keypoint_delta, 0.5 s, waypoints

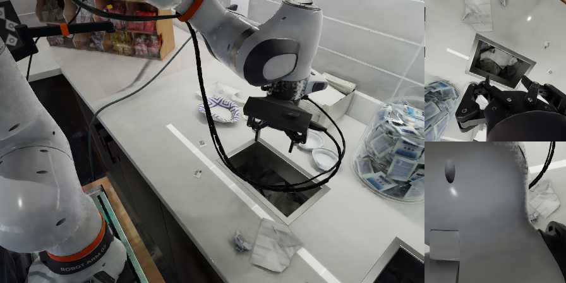R 163 474 497, 1 100 0, -88 1 47, 88. Camera 601, 0 68 73, 100 0 0

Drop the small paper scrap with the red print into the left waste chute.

done
